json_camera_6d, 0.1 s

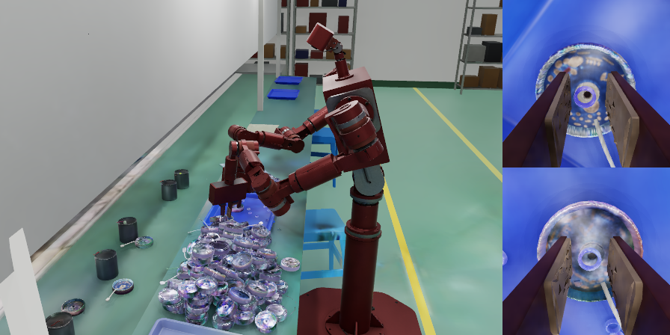R -62 148 1983, -11 96 26, -82 -24 52, 20. L -100 183 1876, -12 89 43, 84 -14 52, 20. Camera 844, 0 -94 -34
{"right": {"position": [-0.062, 0.148, 1.983], "rotation": [-0.563, 0.157, -0.811, -0.819, -0.240, 0.522], "gripper": 0.020}, "left": {"position": [-0.100, 0.183, 1.876], "rotation": [-0.530, -0.425, 0.734, 0.840, -0.144, 0.523], "gripper": 0.020}}

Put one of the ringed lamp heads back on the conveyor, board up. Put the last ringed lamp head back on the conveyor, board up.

{"right": {"position": [-0.062, 0.147, 1.983], "rotation": [-0.564, 0.157, -0.811, -0.818, -0.240, 0.523], "gripper": 0.027}, "left": {"position": [-0.100, 0.183, 1.876], "rotation": [-0.530, -0.425, 0.734, 0.840, -0.144, 0.523], "gripper": 0.027}}
